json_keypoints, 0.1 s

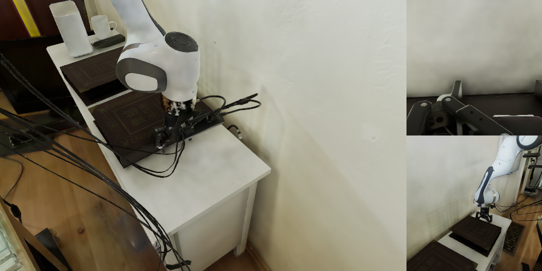R 510 -131 3, -2 18 -98, -98 17 5, 88. Camera 182 -589 570, 50 52 -69, 70 -72 -3
{"arm": {"points": [512.0, -152.6, 121.1, 563.3, -140.6, 0.4, 456.6, -121.9, 5.6]}}

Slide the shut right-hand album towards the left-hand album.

{"arm": {"points": [505.9, -106.1, 126.2, 554.7, -93.9, 4.5, 448.5, -73.5, 12.3]}}
